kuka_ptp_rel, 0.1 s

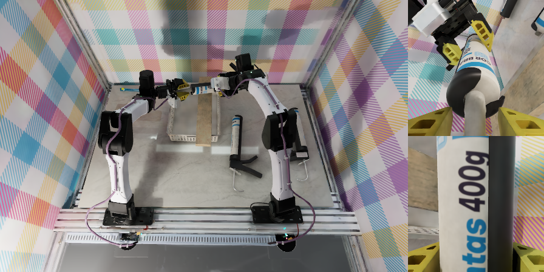R joints 15 130 125 -44 -27 -85, 549 -88 193, 44 58 -69, 79 12 61, 49. L joints -9 125 91 17 66 90, 515 66 213, 24 -96 -12, -29 5 -96, 37. Camera -189 -9 980, 51 0 -86, -1 -100 -1

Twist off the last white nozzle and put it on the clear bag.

R: GRIP(6.0)
L: PTP_REL {A1 -0.02, A2 0.04, A3 0.05, A4 0.00, A5 -0.01, A6 0.01}
L: GRIP(36.1)
